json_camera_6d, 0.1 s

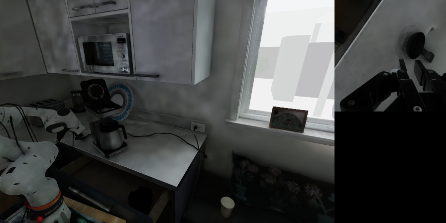R -678 198 1291, -10 57 81, -20 -81 55, 20. Camera 885, -2 -93 -37
{"arm": {"position": [-0.678, 0.198, 1.291], "rotation": [-0.975, 0.103, -0.197, -0.196, -0.813, 0.549], "gripper": 0.020}}

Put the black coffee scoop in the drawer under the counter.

{"arm": {"position": [-0.692, 0.205, 1.307], "rotation": [-0.977, 0.103, -0.189, -0.192, -0.815, 0.547], "gripper": 0.020}}
